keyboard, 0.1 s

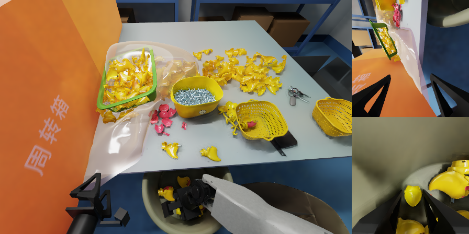R 22 688 18, -36 90 -23, -34 11 94, 46. L -224 476 72, -1 38 92, 1 92 -38, 89. Camera 520, 1 82 57, 100 -1 0

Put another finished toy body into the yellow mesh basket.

-
